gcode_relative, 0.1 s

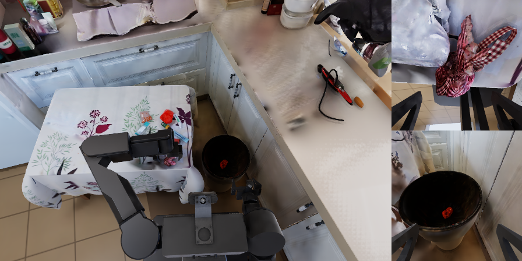R 286 -231 -77, 94 2 -34, 3 -100 1, 99. L 357 140 49, -19 -1 -98, 9 -100 -1, 88. Camera -103 35 1054, 52 -2 -85, -3 -100 1

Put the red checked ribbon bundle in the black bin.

T2 G91 G1 X-3.3 Y0.5 Z-8.6 A-0.1 B0.8 C0.1 S87.2
